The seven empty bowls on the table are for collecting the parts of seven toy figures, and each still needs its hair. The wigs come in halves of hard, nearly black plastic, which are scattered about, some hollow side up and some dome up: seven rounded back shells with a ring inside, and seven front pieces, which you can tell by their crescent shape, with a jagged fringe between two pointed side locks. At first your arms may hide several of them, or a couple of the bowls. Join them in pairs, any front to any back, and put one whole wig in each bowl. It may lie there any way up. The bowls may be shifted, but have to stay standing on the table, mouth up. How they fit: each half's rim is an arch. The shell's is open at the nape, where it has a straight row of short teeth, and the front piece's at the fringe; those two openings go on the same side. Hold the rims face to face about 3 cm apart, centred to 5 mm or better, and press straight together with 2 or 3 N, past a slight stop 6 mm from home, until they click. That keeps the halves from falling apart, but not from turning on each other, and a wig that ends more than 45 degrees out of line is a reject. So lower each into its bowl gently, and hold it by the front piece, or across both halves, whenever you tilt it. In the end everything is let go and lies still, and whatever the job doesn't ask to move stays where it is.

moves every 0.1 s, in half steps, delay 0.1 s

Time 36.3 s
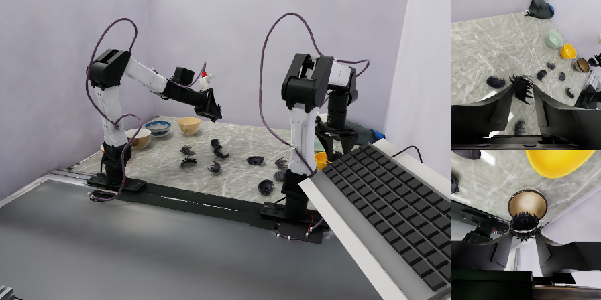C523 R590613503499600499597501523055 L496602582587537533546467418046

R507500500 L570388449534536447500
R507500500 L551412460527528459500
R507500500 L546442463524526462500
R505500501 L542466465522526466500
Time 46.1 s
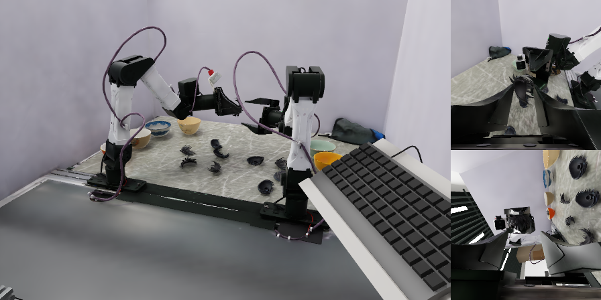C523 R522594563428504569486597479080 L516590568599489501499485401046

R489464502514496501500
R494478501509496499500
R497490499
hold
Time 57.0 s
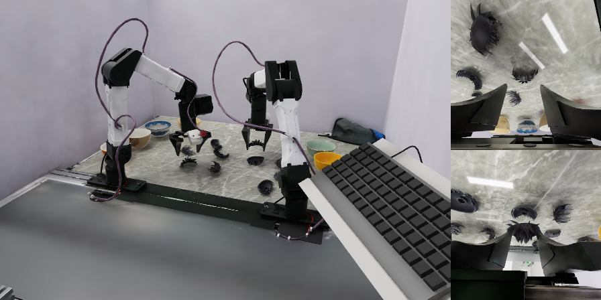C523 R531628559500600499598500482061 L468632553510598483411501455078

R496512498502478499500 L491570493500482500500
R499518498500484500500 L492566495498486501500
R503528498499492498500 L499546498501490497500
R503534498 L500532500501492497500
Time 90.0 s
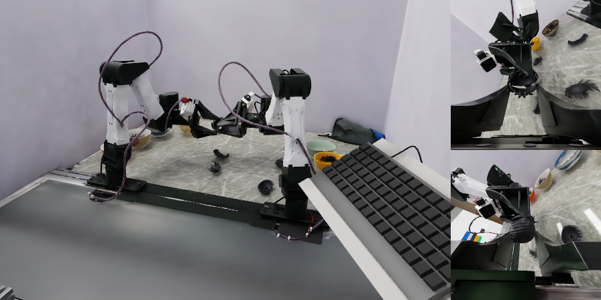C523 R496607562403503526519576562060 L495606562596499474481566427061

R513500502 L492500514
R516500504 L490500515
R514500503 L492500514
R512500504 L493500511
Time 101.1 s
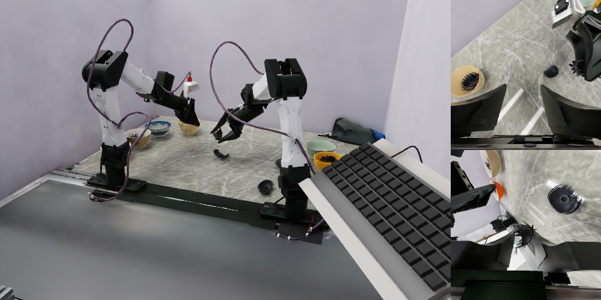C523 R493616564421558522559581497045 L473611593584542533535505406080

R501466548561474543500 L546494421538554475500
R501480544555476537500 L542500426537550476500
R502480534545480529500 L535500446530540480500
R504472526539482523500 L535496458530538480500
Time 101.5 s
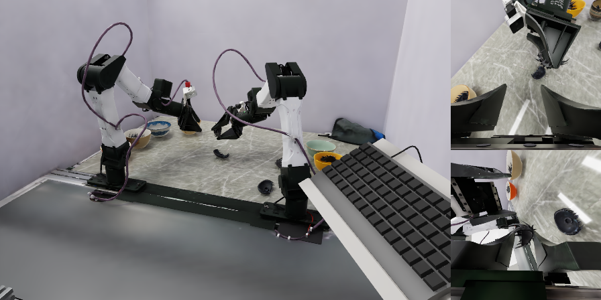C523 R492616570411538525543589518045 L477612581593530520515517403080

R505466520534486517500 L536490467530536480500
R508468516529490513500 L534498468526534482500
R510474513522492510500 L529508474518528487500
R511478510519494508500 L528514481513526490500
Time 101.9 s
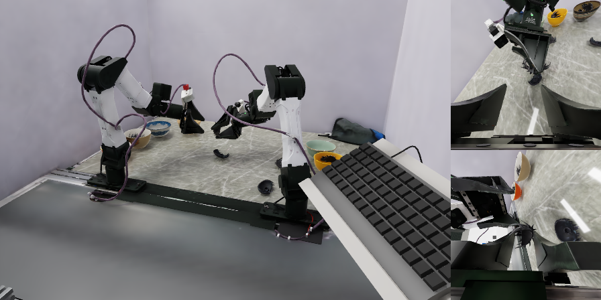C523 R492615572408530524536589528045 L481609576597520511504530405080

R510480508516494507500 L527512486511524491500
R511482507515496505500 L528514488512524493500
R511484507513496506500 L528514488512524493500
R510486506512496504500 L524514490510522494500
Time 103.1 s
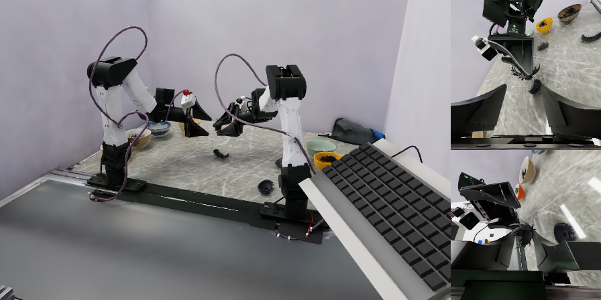C523 R493612573406525524533588536045 L486609573599511497492543410080

L510508501497506499500
L509502504
L505496504
L504492502
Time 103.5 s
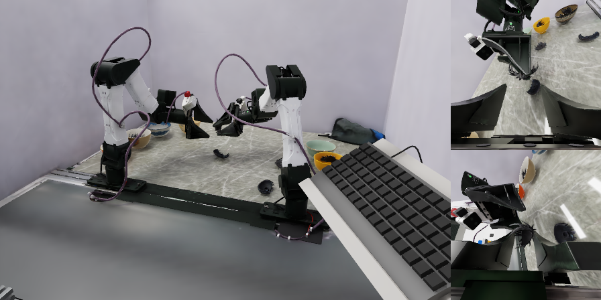C523 R493613573406525524533588536045 L487612573599512494489541410080

hold
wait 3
R497500502 L502504499
R494500501 L506504499
R488500503 L512504497
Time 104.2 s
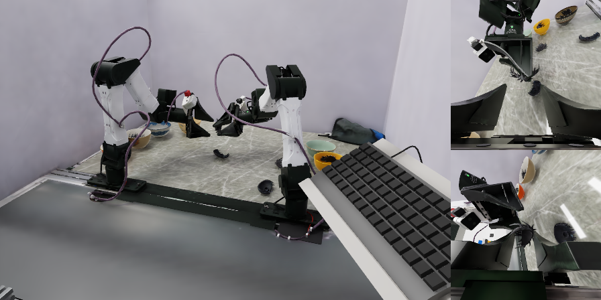C523 R493613573406525524533588536045 L488610573599511493489543410080

R481500504 L516506500497500502500
R479500503 L515504502
R475498505 L516502507
R477498509 L516502507497494502500
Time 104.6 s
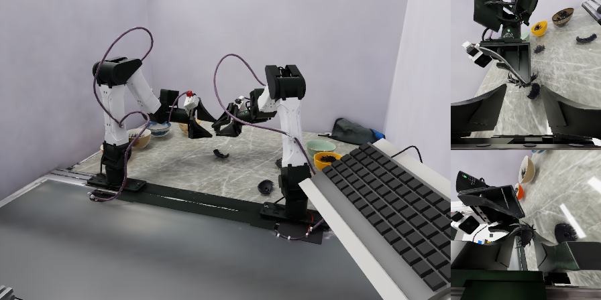C523 R492613573406526524533587535045 L491610572599510490486543411080

R481498511 L511504507497494502500
R484498512 L510504508497492502500
R485498514 L507504512497492502500
R488498514 L504502511498492501500
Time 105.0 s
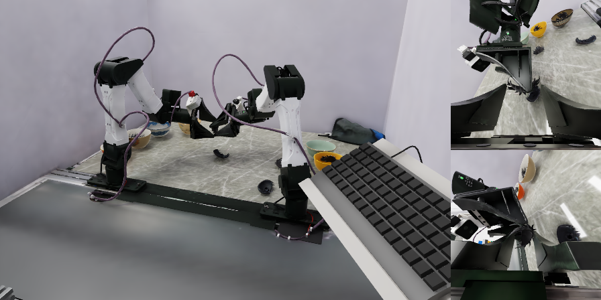C523 R490613572407526524534588535045 L493611571599511489486542411080

R488498514 L503502512498492501500
R489498513 L500502512498492501500
R489498513 L502504511498494501500
R491498512 L501504509498494501494
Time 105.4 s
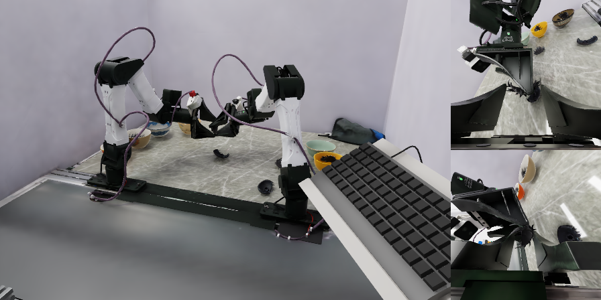C523 R490613572407527524534588535045 L493610571599511490487542410080

R492498514 L500504507498494501494
R493498511 L499500505498496501488
R494498510 L499500503500498500488
R498500504 L500500500500500500488
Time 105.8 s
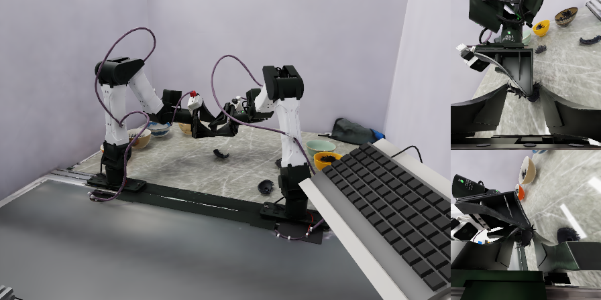C523 R489613574406526524533588535045 L493611572599511492489541410070

L500500500500500500488
L499500498500500500488
L499500498500502500488
L501500497500502500494
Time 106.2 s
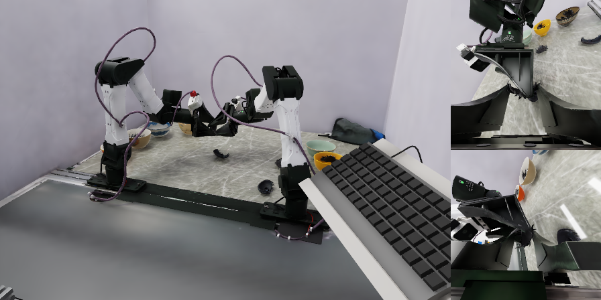C523 R488613574406526524533588535045 L493611573599511493489542410062

L501500497500502500494
L501500497500502500494
L499500498500502500504
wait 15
R500500500500500500520
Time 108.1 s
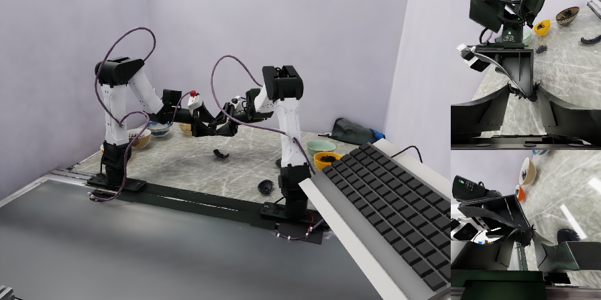C523 R488613574406525524533588535045 L493611573599511493489542410062

R500500500500500500520
R500500500498500501516
L500502504
R501504497 L500502507501494502500
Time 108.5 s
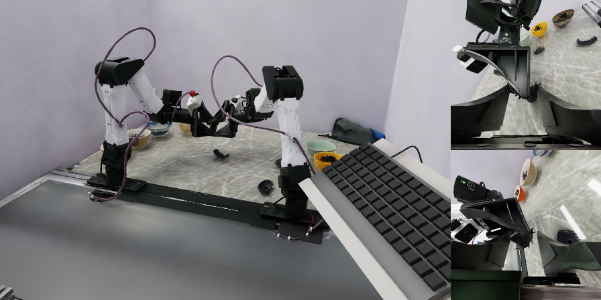C523 R488612574406525525533587536064 L493611571599511490486541410062

R501504497 L501502509501494502500
R501504497 L500502507501494502500
R501504497 L500500507501494502500
R501504497 L500500507
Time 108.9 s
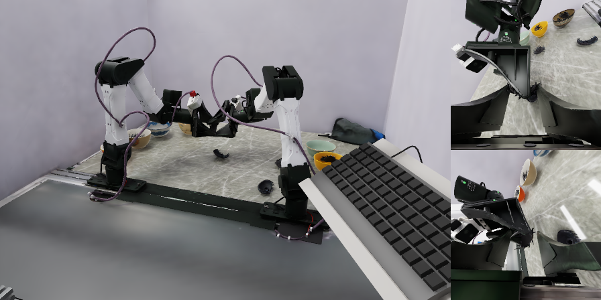C523 R488612574406525525533587536064 L493611572599511491487541410062

R511500496 L500498504
R519498493
R545492485499498498500 L491496501
R567486476 L482494501
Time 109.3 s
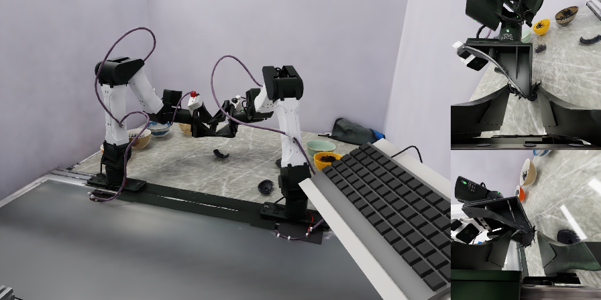C523 R488612574406525525533587536064 L493612572599512493488540409062

R581484472506500494514 L476494503492498502500
R582476465513500490514 L474496499485496506500
R565468464524498481510 L478500499472490512500
R551470465531496477500 L487506498462486518500
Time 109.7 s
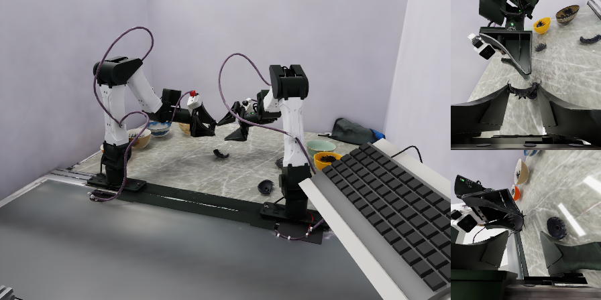C523 R500614573408529528537587533077 L491612573599514494489538408062

R546482468534496471500 L496510500453482523500
R550496470531498465500 L501512502448480526500
R554504473529498462500 L503514501446478527500
R556506473528498460500 L502518496446476530500
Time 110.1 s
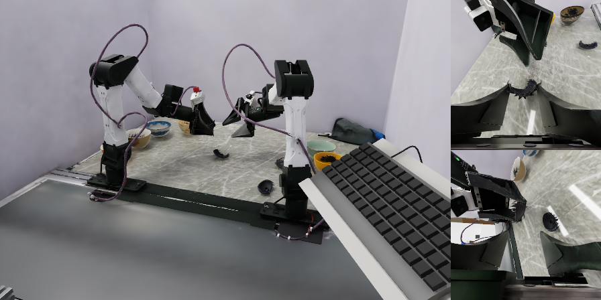C523 R506612570411535530546577544078 L491613574597523499494521402062

R556506473529496459500 L501518495447474532500
R555508474528494458500 L500518496448474531500
R555510474527492456500 L500518496451474531500
R556512473525492457500 L498520497451472531500
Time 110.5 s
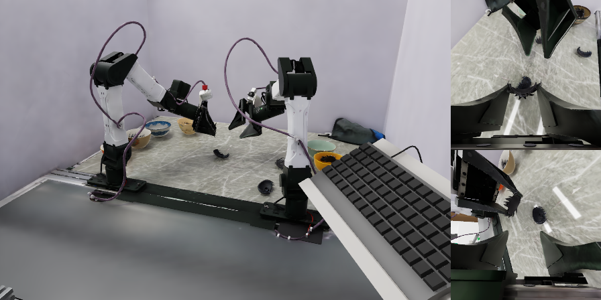C523 R512613568418546534557562554078 L492614574593537502502500400062

R556512473524490455500 L500524496451472534500
R557508475524488455500 L500530496452472536500
R556508473522484454500 L500536496451470539500
R558510472522482454500 L496540493453470538500
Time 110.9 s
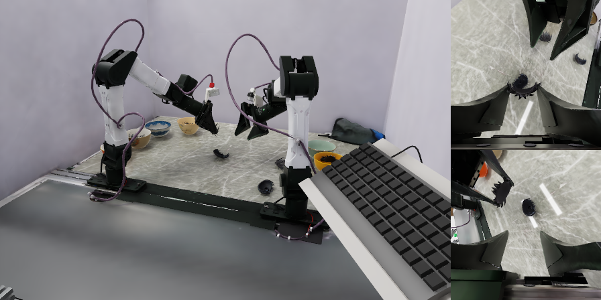C523 R518617566427558536565545562078 L494614575586550505515484402062

R559508474519480454500 L496538493455470538500
R558502477521478453500 L494534494458470539500
R557496478519476454500 L497532495459468541500
R559492481519474454500 L497530495461468540500
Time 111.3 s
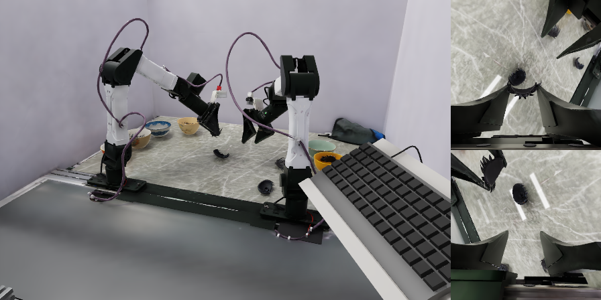C523 R525621563436569533566528570078 L495618575576565505531472409062

R558488484519472454500 L496532493464468540500
R558488484519470454500 L493534492465468542500
R558488484517468455500 L491532493467468543500
R558486484516466456500 L491530493470468543500
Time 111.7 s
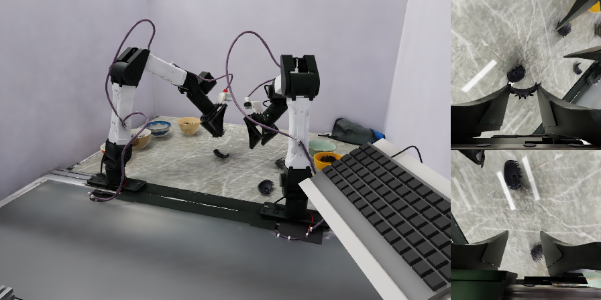C523 R531625560447579530561511579078 L496620575563578505547467418062

R558486484514464457500 L490530492471468545500
R558486484511462456500 L489530490474468546500
R559488481509462457500 L489530490477468547500
R559490481505460457500 L487532489477468547500
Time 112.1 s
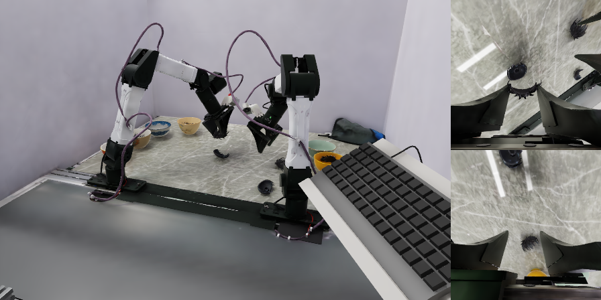C523 R538626558458587526548497588078 L498622576546588504562470427062

R556492481503458459500 L487530489479468547500
R554494482500456458500 L485530490482468548500
R551500481497456460500 L484528489485470549500
R549504480494454459500 L481526488486470550500
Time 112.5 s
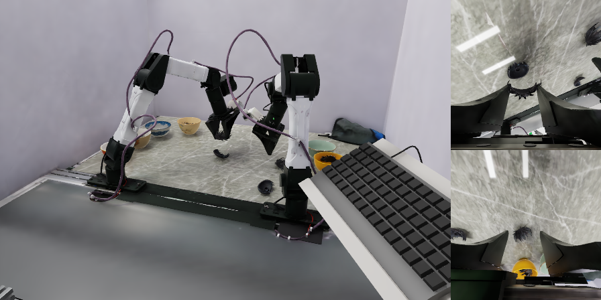C523 R544627557470593521530488595078 L499624576529596503575479437062

R546508480491452461500 L478526487488472549500
R544512481486450462500 L477524488489472548500
R542510480486452464500 L473522486491478540500
R537508480485454467500 L473518486493482532500
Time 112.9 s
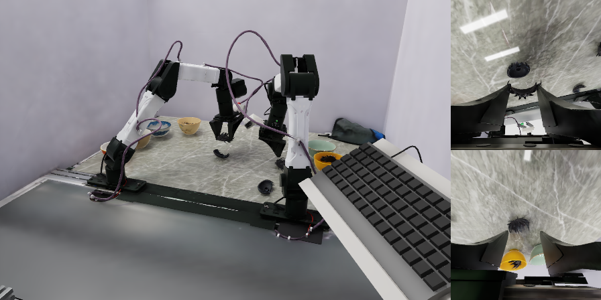C523 R550629556481597516512487598078 L501626576513599502582490444062

R530504480486460473500 L470514485494486525500
R525502480486464476500 L478510490494488517500
R524502481485466479500 L483510494496490512500
R522502482483466480500 L485512495494492510500
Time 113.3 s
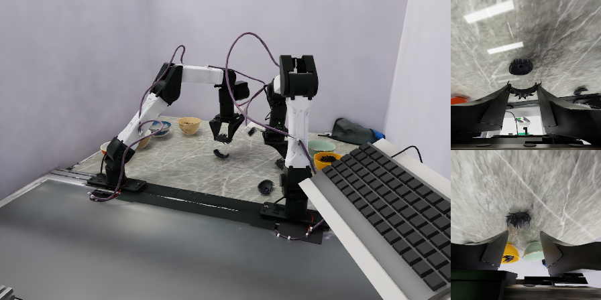C523 R555631554492599508492491599078 L499626575503600501586498448062

R518500483486474485500 L487514494494494510500
R513498483487478487500 L488514496496494509500
R511496484488480488500 L493510497497496507500
R509496483489484493500 L496502500
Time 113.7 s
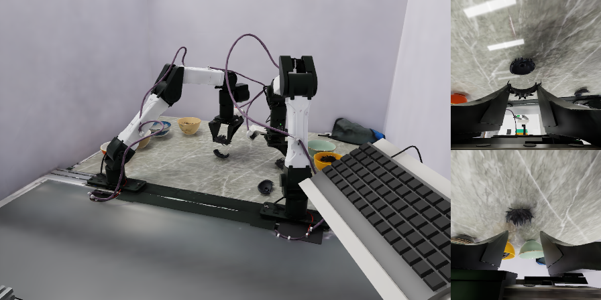C523 R557632554497600505482494598078 L498628575500600499587500450062

R507496484490488494500
R504496484491492496500
R505494485492494495500
R503494486492494495500
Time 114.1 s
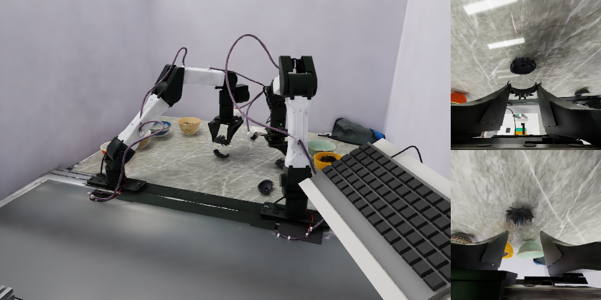C523 R557632554499600504477496597078 L497628574498600499587501451062

R503494486491494496500
R502494487493496497500
R501496490495496499500
R499500491
